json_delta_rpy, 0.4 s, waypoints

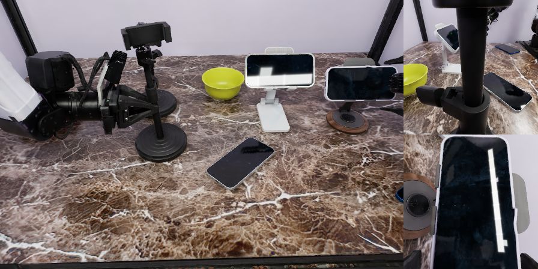R 368 -390 101, 70 56 -44, 56 -4 83, 94. L 307 125 104, 10 -99 -11, -99 -10 1, 16. Camera -157 32 435, 75 -1 -66, -2 -100 -1

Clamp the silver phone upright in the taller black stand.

{"right": {"position": {"x": -35.3, "y": 26.3, "z": 18.0}, "rotation": {"roll": 3.5, "pitch": 4.1, "yaw": -8.4}, "grip": 1.00}, "left": {"position": {"x": -0.8, "y": -0.9, "z": 0.2}, "rotation": {"roll": 0.3, "pitch": 1.9, "yaw": 22.7}, "grip": 0.00}}
